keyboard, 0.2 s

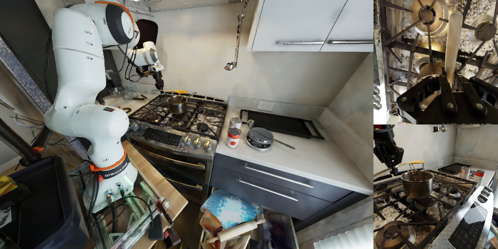R -216 364 968, 14 99 -5, 17 3 98, 15. Camera 570, -1 59 81, 100 2 0

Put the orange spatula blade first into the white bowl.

> a26 r2 s9 q8 j1 x15
